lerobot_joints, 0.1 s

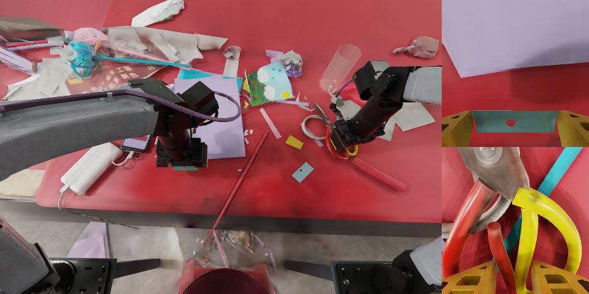R joints 2 112 70 -50 0 -12, 335 -339 16, -2 0 -100, 24 -97 -1, 22. L joints -44 113 80 -57 0 -44, 260 97 50, 0 -1 -100, -1 -100 1, 62. Camera 56 2 563, 44 1 -90, 1 -100 -1
{"right_j1.pos": 1.7, "right_j2.pos": 112.0, "right_j3.pos": 70.4, "right_j4.pos": -49.6, "right_j5.pos": -0.1, "right_j6.pos": -12.1, "right_grip.pos": 24, "left_j1.pos": -43.7, "left_j2.pos": 113.0, "left_j3.pos": 80.4, "left_j4.pos": -57.2, "left_j5.pos": 0.5, "left_j6.pos": -43.6, "left_grip.pos": 67}

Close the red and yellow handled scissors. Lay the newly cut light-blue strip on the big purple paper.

{"right_j1.pos": 1.7, "right_j2.pos": 112.0, "right_j3.pos": 70.4, "right_j4.pos": -49.6, "right_j5.pos": -0.1, "right_j6.pos": -12.1, "right_grip.pos": 21, "left_j1.pos": -43.7, "left_j2.pos": 113.4, "left_j3.pos": 80.3, "left_j4.pos": -57.6, "left_j5.pos": 0.2, "left_j6.pos": -43.5, "left_grip.pos": 63}
